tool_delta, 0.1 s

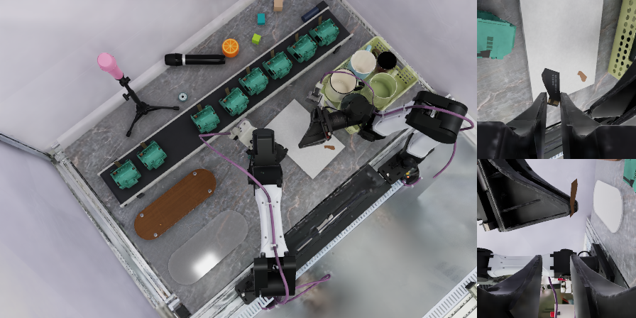R 190 1236 293, -97 2 -26, 2 100 2, 26. L 116 1244 276, 14 81 57, 63 -52 58, 10. Camera 1402, 0 98 19, 100 0 0

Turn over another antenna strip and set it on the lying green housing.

R500500500500500500501 L503480510534499510495
